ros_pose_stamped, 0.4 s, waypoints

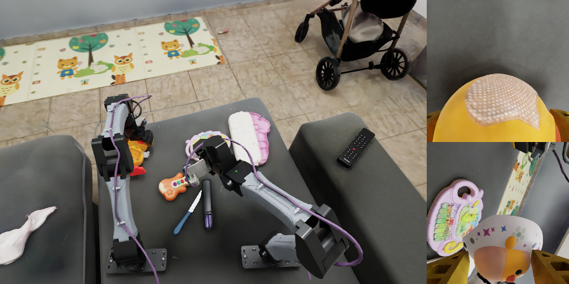R 322 1 202, 69 42 -59, 38 48 79, 48. L 467 283 34, -10 -11 -99, -9 -99 12, 82. Camera -109 -17 935, 54 -3 -84, -3 -100 1
right_pose: {position: {x: 0.3222, y: 0.0010, z: 0.2025}, orientation: {x: 0.353, y: 0.817, z: 0.371, w: 0.265}}
right_gripper: {position: 0.0480}
left_pose: {position: {x: 0.4674, y: 0.2828, z: 0.0344}, orientation: {x: 0.996, y: -0.047, z: -0.047, w: 0.056}}
left_gripper: {position: 0.0822}

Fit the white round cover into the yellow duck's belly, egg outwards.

right_pose: {position: {x: 0.3221, y: 0.0010, z: 0.2023}, orientation: {x: 0.353, y: 0.817, z: 0.371, w: 0.265}}
right_gripper: {position: 0.0443}
left_pose: {position: {x: 0.4327, y: 0.2798, z: 0.0502}, orientation: {x: 0.997, y: -0.021, z: -0.053, w: 0.055}}
left_gripper: {position: 0.0412}
